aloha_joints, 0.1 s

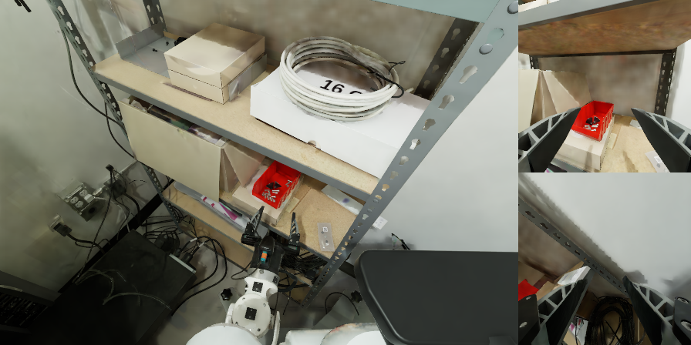R joints -120 -91 113 -95 43 10 30, 363 -297 -14, 97 10 -21, -8 -72 -69, 56. L joints 136 -84 -83 -131 -1 -8 -5, 353 114 189, 97 -25 3, -25 -97 4, 78. Camera 21 159 800, 61 1 -79, 1 -100 0
[2.375, -1.473, -1.443, -2.290, -0.025, -0.138, -0.087, 1.00, -2.088, -1.594, 1.974, -1.662, 0.747, 0.173, 0.526, 0.72]

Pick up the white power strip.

[2.375, -1.473, -1.443, -2.290, -0.025, -0.138, -0.087, 1.00, -2.051, -1.612, 2.004, -1.615, 0.858, 0.227, 0.565, 0.71]
